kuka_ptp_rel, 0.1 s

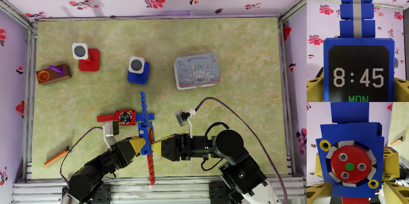R joints 33 75 58 1 -54 78, 237 14 324, 3 99 -16, 0 -16 -99, 55. L joints -34 63 28 50 25 -101, 254 43 325, 49 -84 22, -3 24 97, 66. Camera 307 20 862, 9 0 -100, -2 -100 0

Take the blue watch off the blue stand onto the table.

R: GRIP(52.8)
L: PTP_REL {A1 0.17, A2 -0.06, A3 0.14, A4 -0.37, A5 0.20, A6 0.13}
L: GRIP(51.9)
